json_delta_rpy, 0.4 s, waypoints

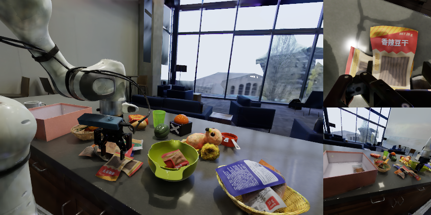R 284 -73 58, -4 -1 -100, -16 99 0, 76. Camera -127 -444 382, 89 39 -23, 41 -91 4

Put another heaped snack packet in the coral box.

{"arm": {"position": {"x": 3.5, "y": -2.8, "z": -22.0}, "rotation": {"roll": 0.2, "pitch": -0.4, "yaw": -0.5}}}
